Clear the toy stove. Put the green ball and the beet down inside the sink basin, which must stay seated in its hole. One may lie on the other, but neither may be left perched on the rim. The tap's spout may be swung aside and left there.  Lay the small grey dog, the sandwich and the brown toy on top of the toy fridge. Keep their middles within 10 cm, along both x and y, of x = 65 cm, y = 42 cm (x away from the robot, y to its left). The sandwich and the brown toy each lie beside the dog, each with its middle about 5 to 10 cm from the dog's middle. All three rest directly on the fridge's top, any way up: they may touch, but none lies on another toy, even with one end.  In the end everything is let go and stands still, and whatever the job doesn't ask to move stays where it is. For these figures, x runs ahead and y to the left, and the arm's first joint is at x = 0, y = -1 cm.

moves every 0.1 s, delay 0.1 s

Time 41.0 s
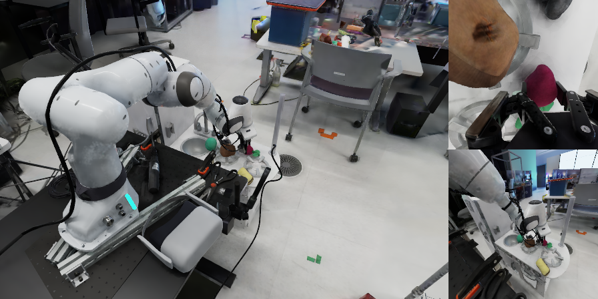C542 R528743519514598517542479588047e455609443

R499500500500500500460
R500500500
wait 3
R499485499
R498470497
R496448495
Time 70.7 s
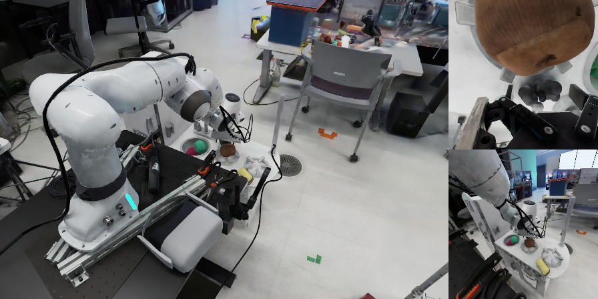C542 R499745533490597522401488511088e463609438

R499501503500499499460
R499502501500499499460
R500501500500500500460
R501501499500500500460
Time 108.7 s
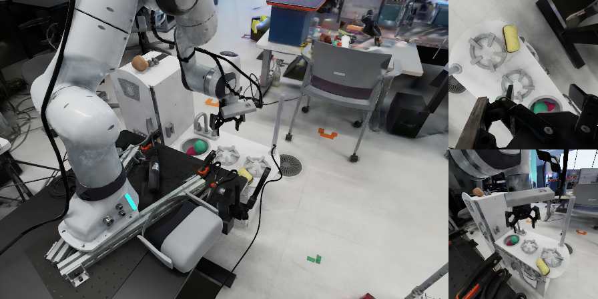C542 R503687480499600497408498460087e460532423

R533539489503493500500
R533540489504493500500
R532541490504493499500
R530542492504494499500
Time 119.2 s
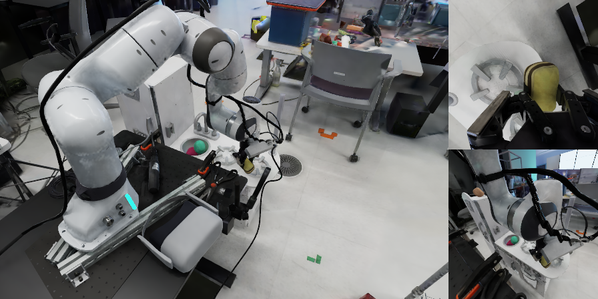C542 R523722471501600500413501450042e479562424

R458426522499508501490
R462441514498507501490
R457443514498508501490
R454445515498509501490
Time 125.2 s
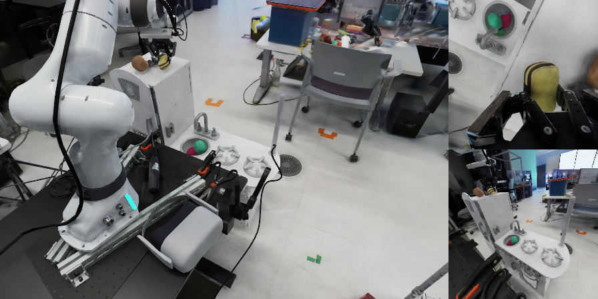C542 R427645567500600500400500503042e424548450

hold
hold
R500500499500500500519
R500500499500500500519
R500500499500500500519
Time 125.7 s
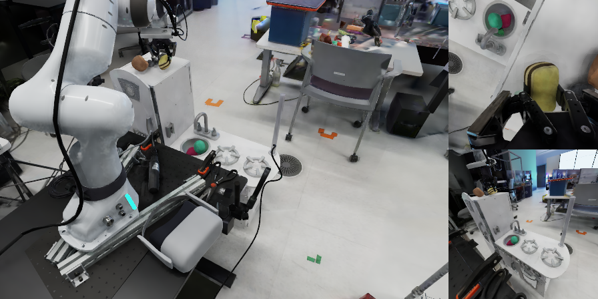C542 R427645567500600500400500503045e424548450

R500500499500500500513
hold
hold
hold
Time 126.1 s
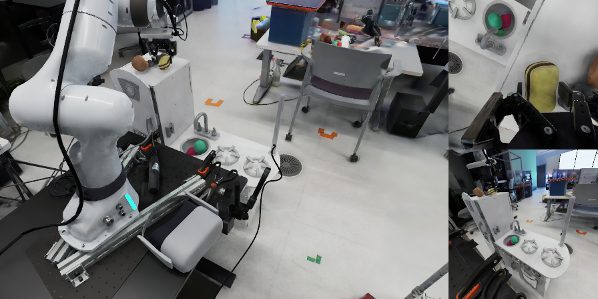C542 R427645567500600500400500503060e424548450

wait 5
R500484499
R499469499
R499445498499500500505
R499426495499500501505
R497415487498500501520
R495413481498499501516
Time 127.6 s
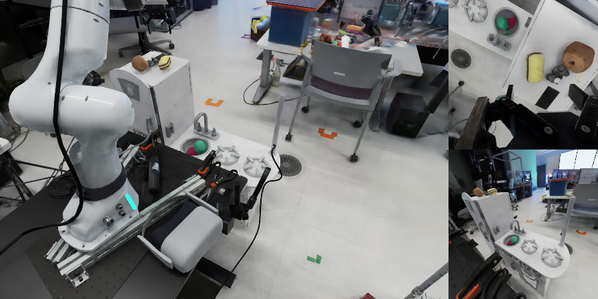C542 R428610565502600503400502504087e423536443

R494499489497499503500
R494501490497499503500
R495499491497499503500
R495497492498499503500
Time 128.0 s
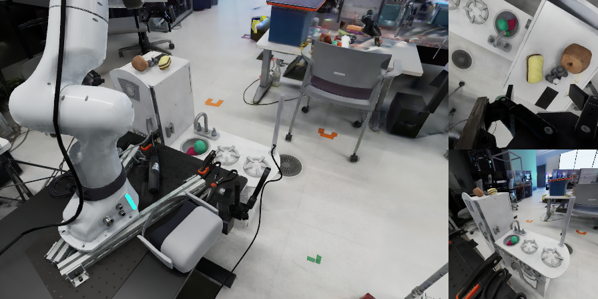C542 R428609564502600502400502504088e423535443

R496497493498499502500
R497497494
R499497496
R500498497
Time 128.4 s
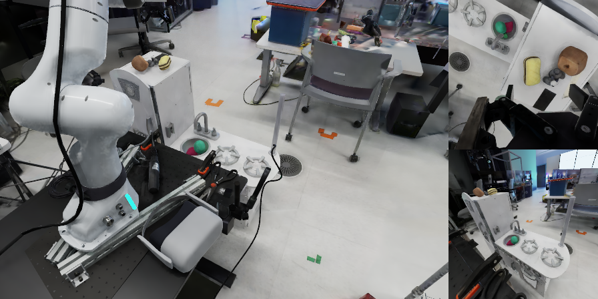C542 R426609563500600500400500504088e423535442

hold
hold
hold
hold
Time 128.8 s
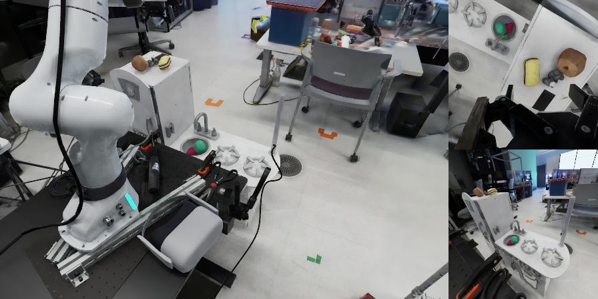C542 R427609562500600500400500503088e423534442

hold
hold
hold
hold
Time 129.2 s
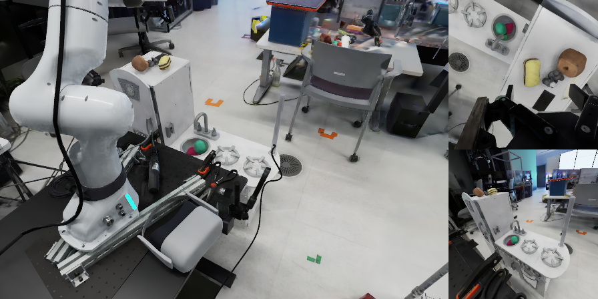C542 R427609562500600500400500503088e423534442

hold
hold
hold
hold
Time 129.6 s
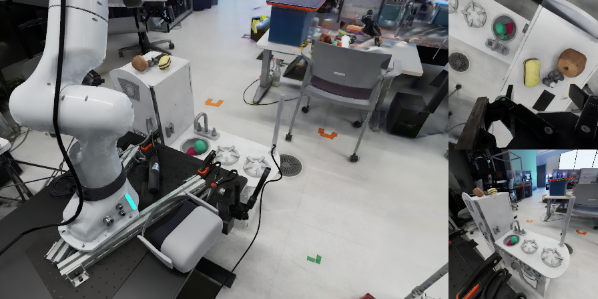C542 R427609562500600500400500503088e423534442

hold
hold
hold
hold
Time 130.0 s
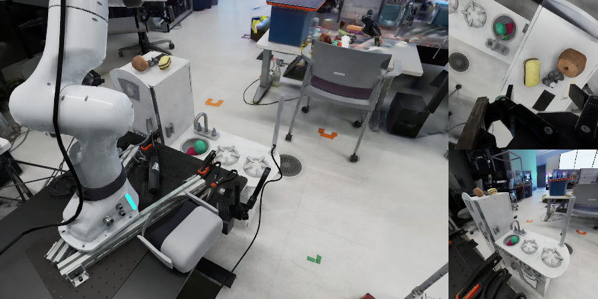C542 R427609562500600500400500503088e423534442

done
